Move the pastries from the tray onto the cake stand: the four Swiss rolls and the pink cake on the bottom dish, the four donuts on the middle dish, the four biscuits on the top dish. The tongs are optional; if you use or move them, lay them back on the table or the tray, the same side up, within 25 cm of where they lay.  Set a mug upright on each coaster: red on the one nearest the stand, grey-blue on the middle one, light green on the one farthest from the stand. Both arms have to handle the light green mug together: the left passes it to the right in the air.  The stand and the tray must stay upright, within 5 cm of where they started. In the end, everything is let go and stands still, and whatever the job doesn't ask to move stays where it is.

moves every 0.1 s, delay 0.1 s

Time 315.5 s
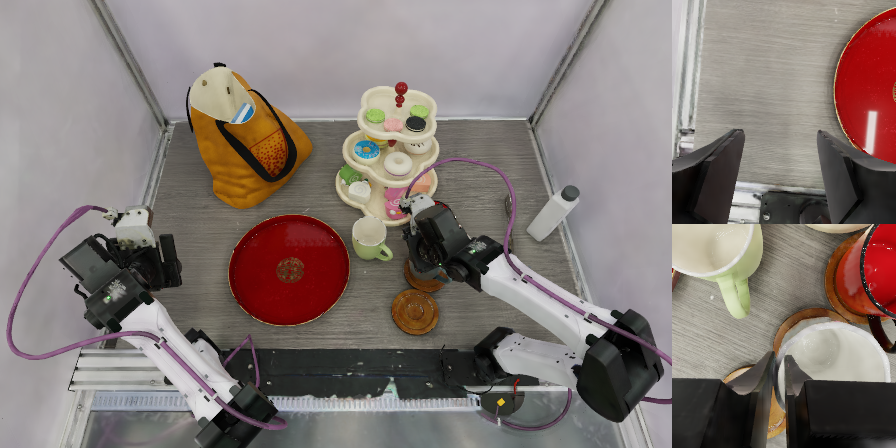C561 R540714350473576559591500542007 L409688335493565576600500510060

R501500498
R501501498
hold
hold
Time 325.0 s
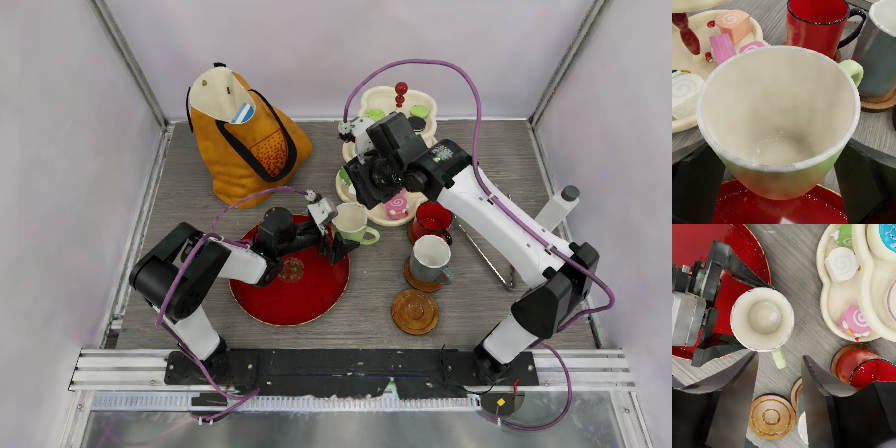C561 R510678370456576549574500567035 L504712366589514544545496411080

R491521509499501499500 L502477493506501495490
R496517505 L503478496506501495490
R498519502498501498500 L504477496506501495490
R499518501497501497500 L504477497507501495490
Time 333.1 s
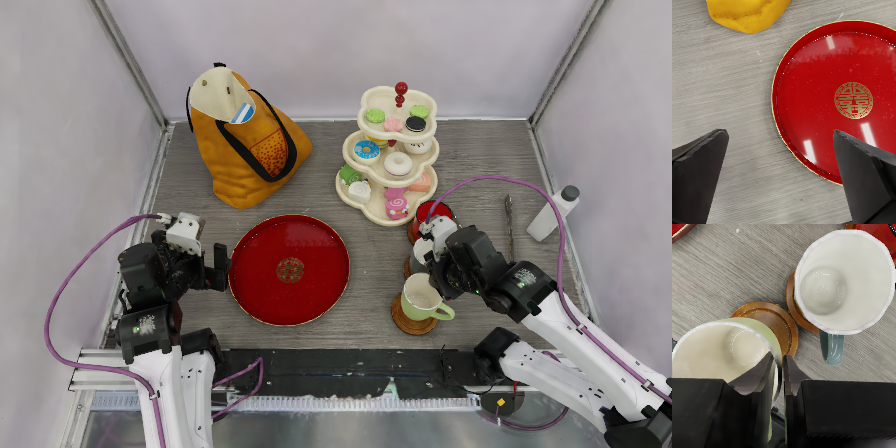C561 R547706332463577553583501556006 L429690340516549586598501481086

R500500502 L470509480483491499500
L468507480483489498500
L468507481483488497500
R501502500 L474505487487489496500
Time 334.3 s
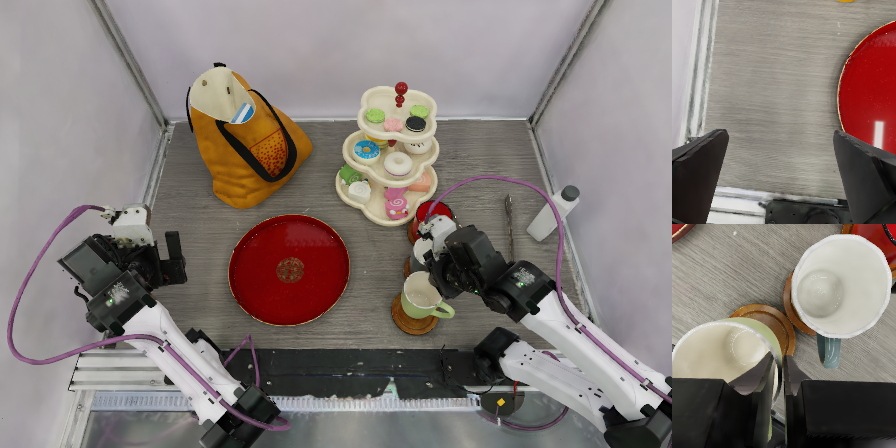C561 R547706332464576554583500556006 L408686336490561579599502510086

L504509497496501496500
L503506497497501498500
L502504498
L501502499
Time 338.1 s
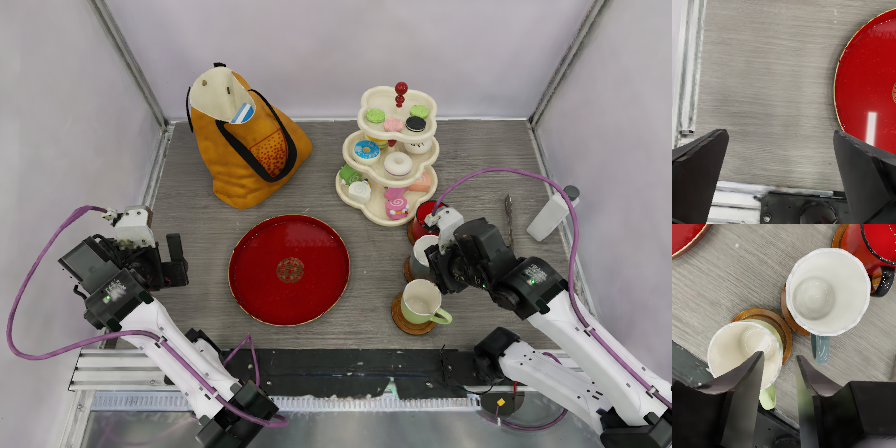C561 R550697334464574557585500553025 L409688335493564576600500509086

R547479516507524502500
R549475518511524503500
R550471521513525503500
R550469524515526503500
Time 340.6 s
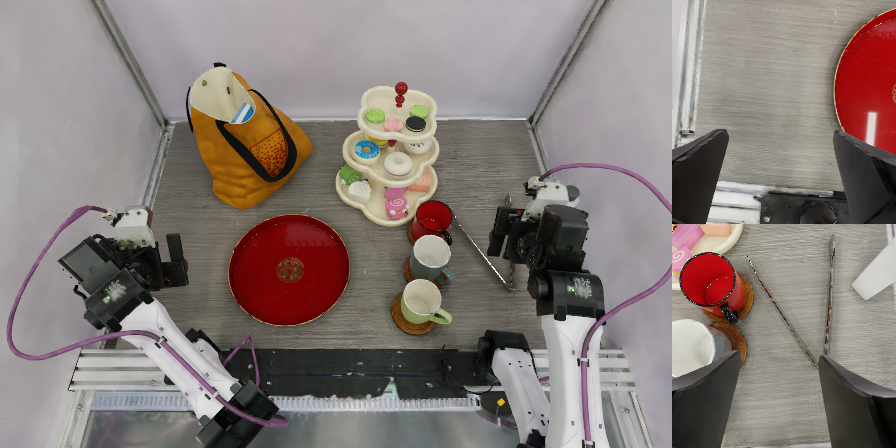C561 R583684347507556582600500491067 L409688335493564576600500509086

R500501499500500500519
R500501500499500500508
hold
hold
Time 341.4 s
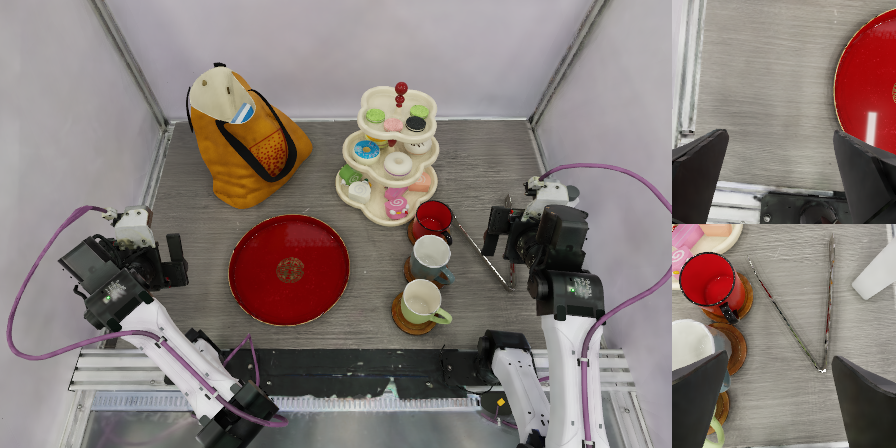C561 R583684347508556582600500491085 L409688335493564576600500509086

hold
hold
hold
hold
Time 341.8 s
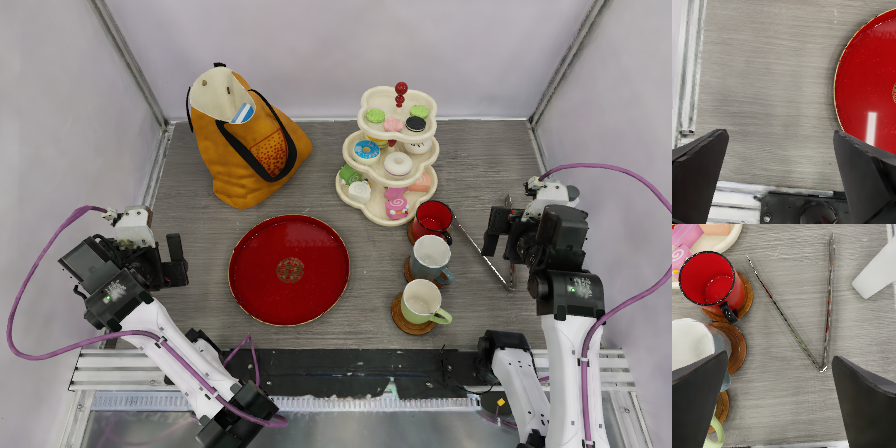C561 R583684347508557582600500491085 L409688335493564576600500509086

hold
hold
hold
hold
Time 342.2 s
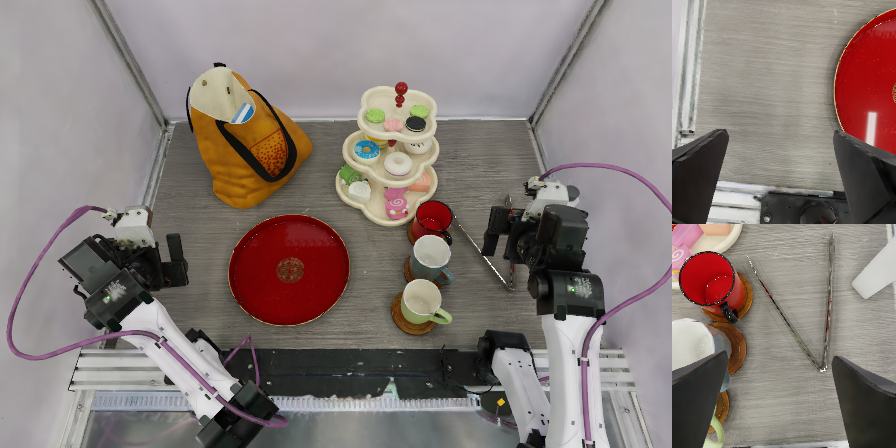C561 R583684347508557582600500491085 L409688335493564576600500509086

done
